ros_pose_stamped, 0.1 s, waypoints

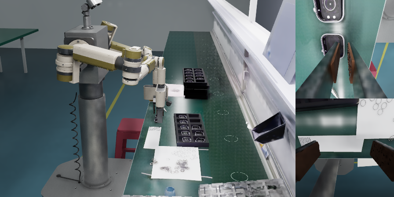R 413 -160 150, 0 0 -100, 0 -100 0, 84. L 360 181 42, 0 -1 -100, -100 0 0, 12. Camera 516 -1839 869, -10 93 -34, 99 10 0
right_pose: {position: {x: 0.4125, y: -0.1602, z: 0.1502}, orientation: {x: 1.000, y: -0.002, z: -0.002, w: 0.002}}
right_gripper: {position: 0.0840}
left_pose: {position: {x: 0.3600, y: 0.1810, z: 0.0417}, orientation: {x: 0.707, y: -0.707, z: 0.003, w: 0.003}}
left_gripper: {position: 0.0117}

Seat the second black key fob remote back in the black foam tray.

right_pose: {position: {x: 0.4132, y: -0.1596, z: 0.1498}, orientation: {x: 1.000, y: -0.002, z: -0.001, w: 0.002}}
right_gripper: {position: 0.0831}
left_pose: {position: {x: 0.3597, y: 0.1271, z: 0.0530}, orientation: {x: 0.705, y: -0.709, z: 0.003, w: 0.003}}
left_gripper: {position: 0.0109}
